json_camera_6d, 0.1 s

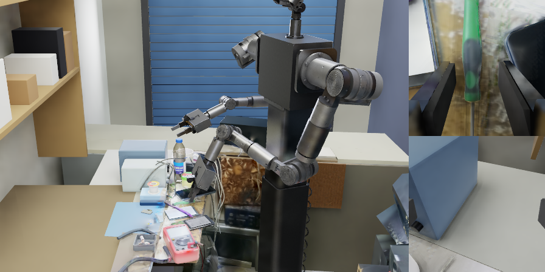R -133 -22 2314, -87 45 -18, -36 -34 87, 80. L -53 246 1942, -42 88 23, -18 -33 93, 27. Camera 927, 0 -94 -34
{"right": {"position": [-0.133, -0.022, 2.314], "rotation": [-0.333, -0.822, -0.462, -0.357, -0.344, 0.869], "gripper": 0.080}, "left": {"position": [-0.053, 0.246, 1.942], "rotation": [-0.888, -0.349, -0.299, -0.182, -0.332, 0.926], "gripper": 0.027}}

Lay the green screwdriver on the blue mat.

{"right": {"position": [-0.134, -0.023, 2.313], "rotation": [-0.332, -0.823, -0.461, -0.357, -0.343, 0.869], "gripper": 0.080}, "left": {"position": [-0.052, 0.257, 1.945], "rotation": [-0.887, -0.348, -0.304, -0.187, -0.331, 0.925], "gripper": 0.026}}
